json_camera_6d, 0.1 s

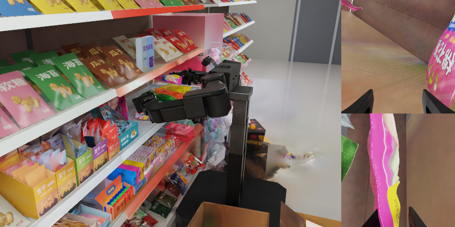R 47 -243 2066, -92 0 -39, 18 -88 -43, 25. L -147 -73 1529, -38 -29 88, -86 47 -22, 49. Camera 644, 0 -94 -34
{"right": {"position": [0.047, -0.243, 2.066], "rotation": [0.340, 0.468, -0.816, 0.181, -0.884, -0.432], "gripper": 0.025}, "left": {"position": [-0.147, -0.073, 1.529], "rotation": [0.347, 0.836, 0.426, -0.856, 0.468, -0.220], "gripper": 0.049}}

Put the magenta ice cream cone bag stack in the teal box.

{"right": {"position": [0.038, -0.237, 2.046], "rotation": [0.368, 0.477, -0.798, 0.208, -0.879, -0.429], "gripper": 0.000}, "left": {"position": [-0.130, -0.077, 1.558], "rotation": [0.429, 0.789, 0.440, -0.836, 0.531, -0.137], "gripper": 0.058}}
